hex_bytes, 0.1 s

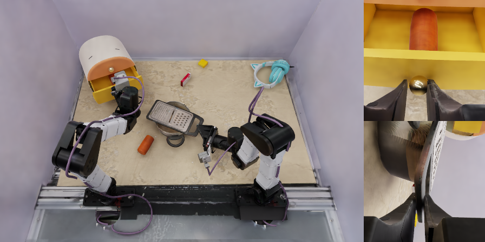R 78 895 445, -89 22 40, -20 -98 9, 9. L -266 824 586, -47 24 85, 88 3 48, 22. Camera 974, 0 88 47, 100 0 0

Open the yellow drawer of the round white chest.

800800800800800800FFF7E78007A9800800800FFF
